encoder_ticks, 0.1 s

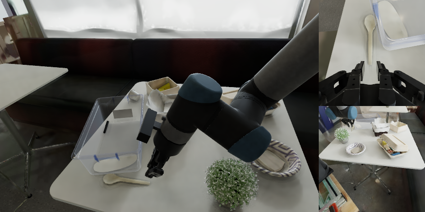R joints -175 -67 126 -174 -78 -24, 541 233 72, 39 24 -89, 52 -85 0, 24. Camera 265 469 517, 57 -61 -55, -76 -64 -8
58,1288,3482,72,1157,1778,24

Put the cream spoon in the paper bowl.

70,1357,3454,28,1152,1789,24
